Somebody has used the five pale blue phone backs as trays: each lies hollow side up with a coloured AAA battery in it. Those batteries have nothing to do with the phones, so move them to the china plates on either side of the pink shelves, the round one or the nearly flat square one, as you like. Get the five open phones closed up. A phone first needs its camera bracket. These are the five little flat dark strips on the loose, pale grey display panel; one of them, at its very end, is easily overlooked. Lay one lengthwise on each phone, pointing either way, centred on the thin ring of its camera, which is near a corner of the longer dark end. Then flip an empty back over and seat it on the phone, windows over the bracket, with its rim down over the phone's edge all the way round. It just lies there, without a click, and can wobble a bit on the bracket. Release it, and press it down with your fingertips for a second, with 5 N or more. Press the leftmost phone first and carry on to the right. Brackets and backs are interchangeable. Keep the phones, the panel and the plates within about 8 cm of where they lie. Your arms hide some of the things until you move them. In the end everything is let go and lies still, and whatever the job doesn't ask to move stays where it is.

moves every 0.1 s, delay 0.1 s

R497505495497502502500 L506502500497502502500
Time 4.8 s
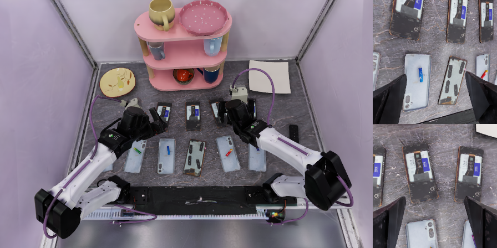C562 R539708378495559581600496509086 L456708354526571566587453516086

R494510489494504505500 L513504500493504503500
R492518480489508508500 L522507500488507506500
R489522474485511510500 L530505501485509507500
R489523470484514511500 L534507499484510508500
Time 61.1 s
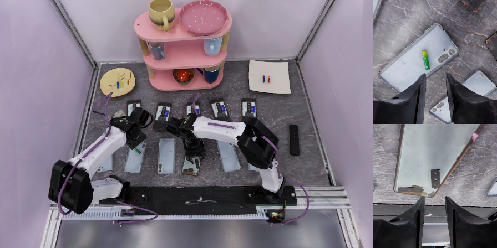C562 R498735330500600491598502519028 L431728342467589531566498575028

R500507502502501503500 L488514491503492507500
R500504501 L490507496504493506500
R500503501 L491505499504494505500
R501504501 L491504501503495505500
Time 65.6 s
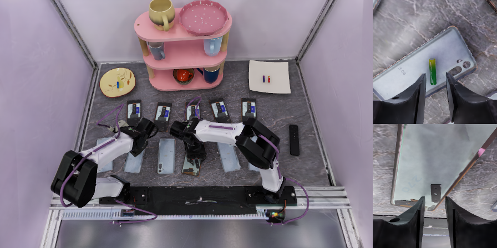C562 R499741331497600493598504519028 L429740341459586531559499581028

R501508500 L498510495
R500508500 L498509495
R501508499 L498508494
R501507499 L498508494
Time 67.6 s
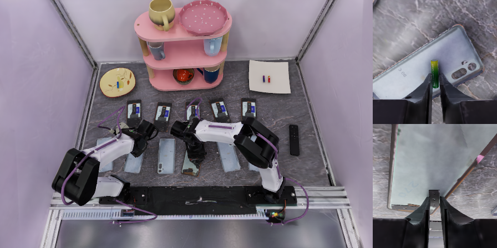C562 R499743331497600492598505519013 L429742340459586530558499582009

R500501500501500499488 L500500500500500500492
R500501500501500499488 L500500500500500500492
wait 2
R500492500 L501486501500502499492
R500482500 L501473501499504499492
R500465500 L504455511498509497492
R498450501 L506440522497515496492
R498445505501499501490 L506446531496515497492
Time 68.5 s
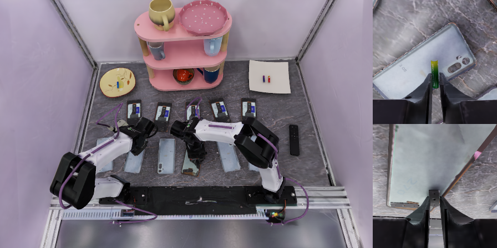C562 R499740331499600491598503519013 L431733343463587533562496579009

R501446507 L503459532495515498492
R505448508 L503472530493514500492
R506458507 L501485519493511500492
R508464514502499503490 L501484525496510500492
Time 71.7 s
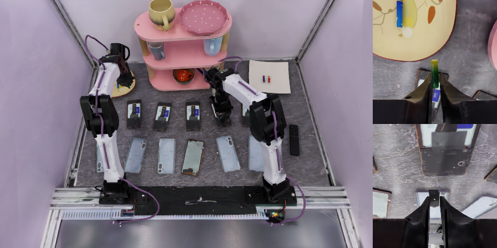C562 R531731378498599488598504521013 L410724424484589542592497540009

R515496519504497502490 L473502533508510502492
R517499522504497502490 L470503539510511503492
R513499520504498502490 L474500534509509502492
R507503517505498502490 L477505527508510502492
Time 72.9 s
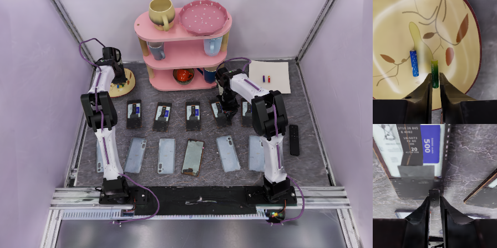C562 R538740384497599490597505524013 L399738435489587548597499522009

R499502504 L493499511506504500492
R499501503 L493498510506503500492
R499500503 L493499509505503500492
R499499503 L493499509505502500492
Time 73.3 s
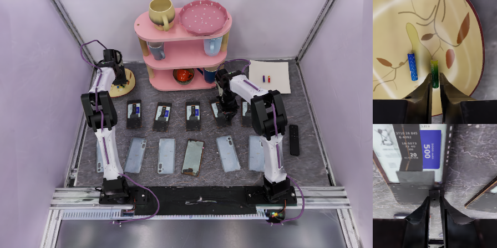C562 R538742384497599490597505524013 L399740436490587549598499521009

R499498503 L494498509505502500492
R499498503 L494498508505502500492
R499497503 L494498507505502500492
R499496503 L494496508505502500492
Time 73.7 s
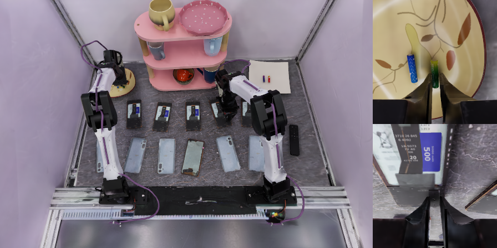C562 R538742384497599490597505524013 L399741436490586549598499521009

R499496502 L493493509505502500492
R499496502 L494493507504502500492
R499496502 L494493507504502500492
R499496502 L494493507504502500492
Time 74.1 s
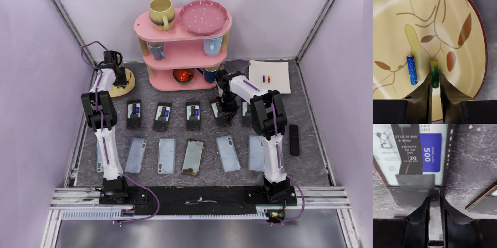C562 R538742384497599490597505524013 L398741437490586551598499520009

R499496502 L496494506503501500492
R499496502 L498495505
R499496502 L501495503
R499496502 L501496503
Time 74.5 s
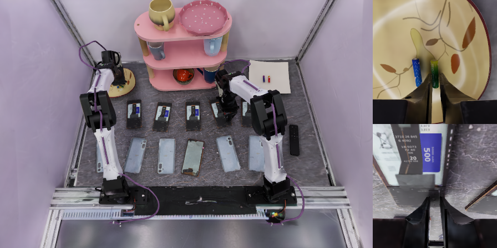C562 R538742384497599490597505524013 L397741437491585552598499519009

R499496502 L501496503
R499496502 L501496503
R500496502 L501496502
R500496502
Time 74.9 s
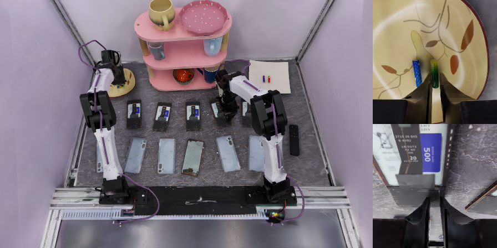C562 R538742384497600491597505524013 L397739438491584553598499519009

R500497502
R500497501
R500497500 L501501499
R501497499
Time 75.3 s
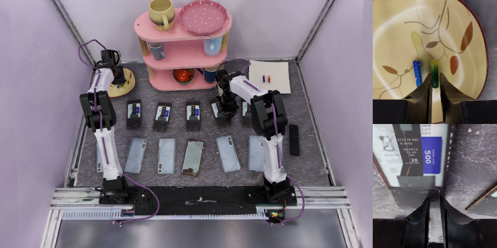C562 R537742385496600492597505524013 L397739438491584553598499519009

R501497499
R501497499
hold
hold
hold
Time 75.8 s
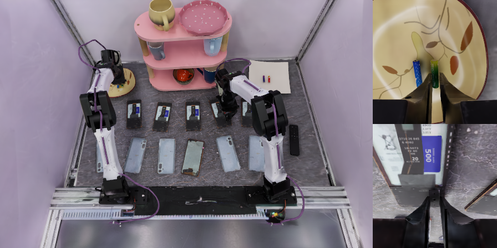C562 R537742385496600493597506524013 L397739438491584553598499519009

hold
hold
hold
hold
hold
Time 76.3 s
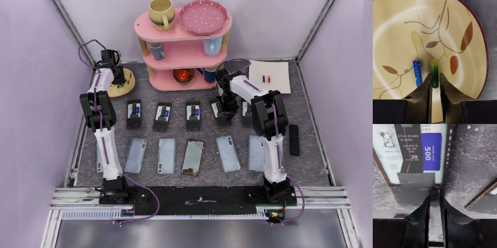C562 R538741384496600492597505524013 L397739438491584553598499519009

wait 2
L500501500500500500514
R500500501500499500490 L500501500500500500509
R500500501500498500514 L500487500500502500507
R500500501500499500510 L500474500500504501500
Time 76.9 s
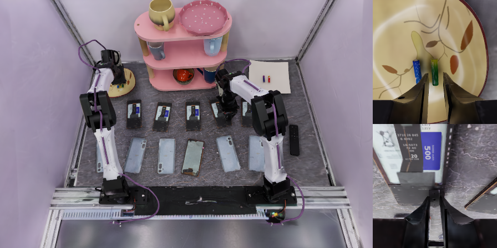C562 R538741384497600491597505525013 L397739438491584553598499519018

R500487502500497500509 L490460488499507501500
R499474502500496500500 L481455474497510502500
R494468500500491500500 L476462459495510501500
R489468495500488500500 L471457454497508501500
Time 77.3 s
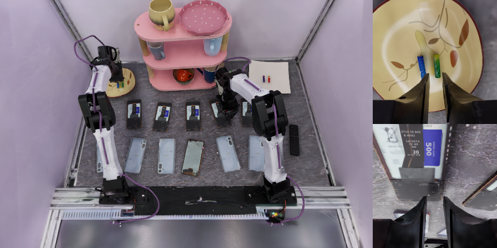C562 R538737386497600492596505528023 L393732435493586550599500513018

R485470488499484500500 L473455455499508501500
R487478488499487500500 L485464470501507501500
R479484484499485500500 L490471470501507500500
R473489481499485500500 L492479464499507500500
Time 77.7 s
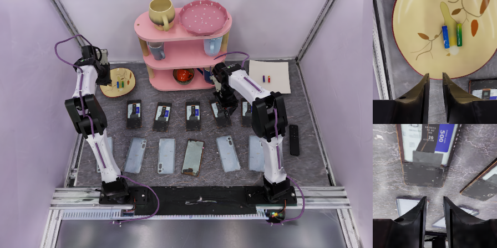C562 R535730384498600491592505539023 L385722425493586550599502510018

R466491479499483500500 L489479455498507499500
R471493484500486501500 L488476466501506500500
R471493483501486501500 L489472466502506500500
R472493481501486501500 L492475464502506500500
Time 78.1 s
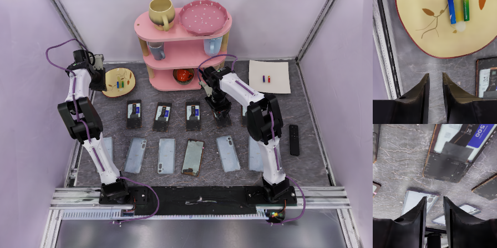C562 R526729378500599490585505552023 L381719415495588547600502507018

R467493477501485501500 L494480455501507499500
R473495480500487501500 L495483465501506499500
R473497476500487501500 L495482464502506500500
R474499474499486500500 L497484462502506500500
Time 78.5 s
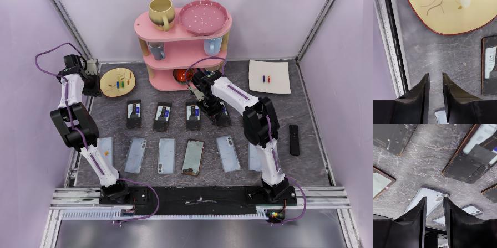C562 R518728372501600491577505564023 L378715404496588547600502504018

R471499470499485500500 L499488452500507499500
R477500474499487500500 L498486465502505499500
R477501471499487500500 L499486465503505499500
R479502469499487500500 L503491462502506499500
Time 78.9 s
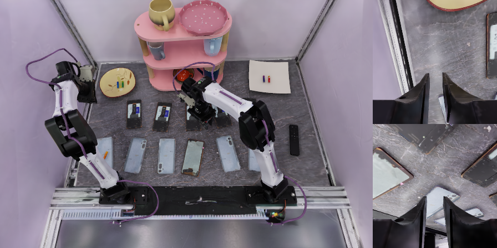C562 R510727365502600491568505573023 L376713393497589546600502502018

R475502466499485500500 L506497452501507498500
R479502473499487500500 L504494464502506499500
R477502470499486501500 L505494465503506499511
R479503469499486501500 L508497463503506499511
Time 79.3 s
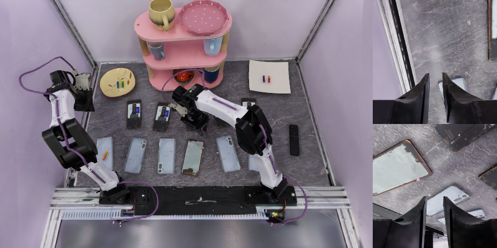C562 R504727357503600491557505582023 L376712382499589545600502499020

R478503464499485501500 L510503453501507498508
R481503471500488501500 L507500465502505499500
R480503469500487501506 L509500468503506499500
R481504469500487501506 L513505465503506498500
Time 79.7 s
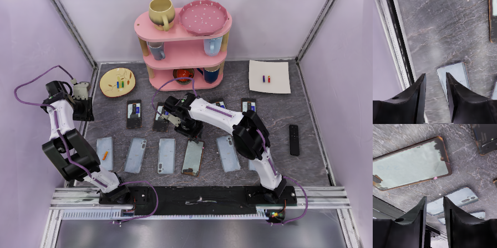C562 R498727348505599491546505589024 L377713371500589545600502496028

R480505464500485501500 L516511455502507497500
R484504471500488501500 L512506467503505498500
R484505469500486502500 L513506470504506499500
R485505469500486502500 L517511469503507498500
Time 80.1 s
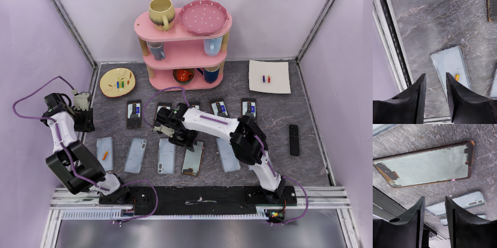C562 R494727339507599492534505594028 L379715360502589546600502494028

R484506464500484502500 L520519460502507497500
R486505471500488502500 L515513471503506498500
R486506469499487502500 L517514473504507498500
R489507469499487501500 L520518473504507497500
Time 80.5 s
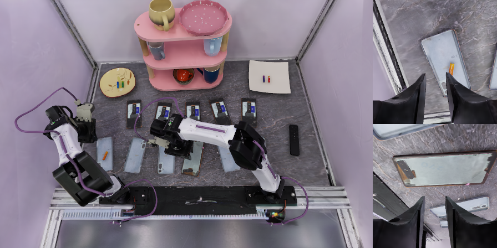C562 R490728330507599493521505598028 L382719350503589546600501490028

R489508467499486501500 L523524468503507497500
R491508470499487501500 L519518475504506497500
R492512476499488502500 L515518485505507498500
R495515484499490502500 L512519491505508498500
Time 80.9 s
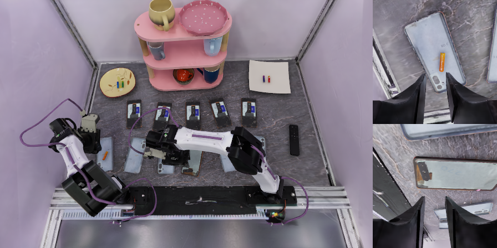C562 R488730322509599494508506599028 L387725341506589546599500487028

R496517488499492502500 L512523492504508497500
R495516489499492502500 L510520494504507497500
R494512490499494502500 L508512498505506498500
R494513491499495502500 L507511501505505498500
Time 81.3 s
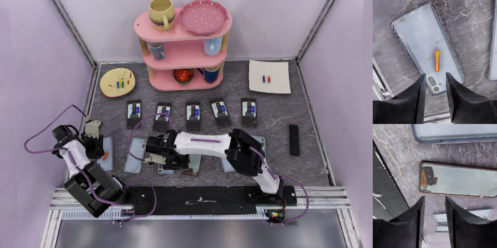C562 R488733321509599494503506600028 L388731339509588546599499483028

R496514492499496502500 L507511501504505498500
R498516493499496501500 L507513500504504498500
R498517492499496500500 L508514500503504497500
R497514493499497501500 L508513500503503497500
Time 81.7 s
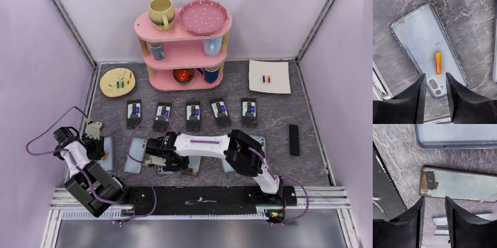C562 R488735321508600495501505600028 L388733339509588547598500480028

R497515492 L508512500503503497500
R499516492 L508512500503502497500
R499514493 L508510499502502497500
R499512493 L508508499502502496500
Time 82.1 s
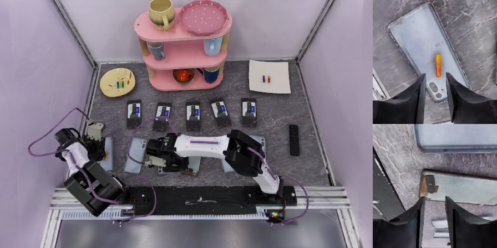C562 R488736321507600495500505600028 L388735339509587548598501480028

R499511493 L508506499502502496500
R500511492 L508506499502502496500
R500511492 L508505499502502496500
R500511492 L508505499502502496500
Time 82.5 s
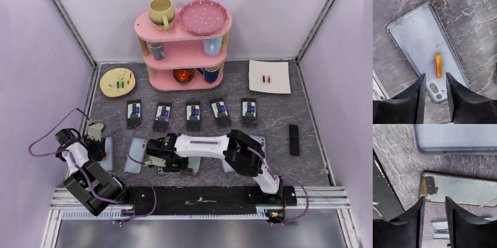C562 R487737321507600495500505600028 L388735339510587548598500479028

R500509493 L507505499501501497500
R499507495 L506504499
R499505498 L503502500
R500505499
